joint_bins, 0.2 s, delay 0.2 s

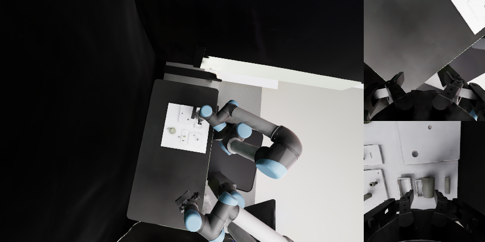R joints -215 -106 144 -128 -90 -31, 316 -308 86, 0 0 -100, -8 -100 0, 45. L joints -205 -117 117 -89 -89 17, 326 253 293, -1 2 -100, -67 -74 -1, 85. Camera 434 -82 1293, 2 -14 -99, -99 -16 0

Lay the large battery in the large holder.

128 128 128 127 128 128 136 128 128 128 128 128 128 255
